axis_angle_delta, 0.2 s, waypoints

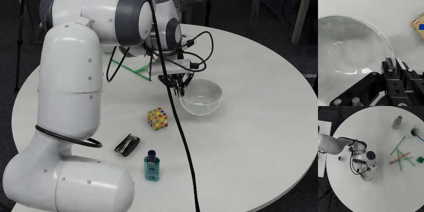R 614 -130 118, -2 -23 -97, 2 97 -23, 8. Camera -400 -254 910, 75 15 -64, 19 -98 0

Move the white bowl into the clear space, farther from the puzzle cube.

position: -3.4 -3.4 -0.3; rotation: 0.35 -0.52 0.78 1.8; gripper: 0.0
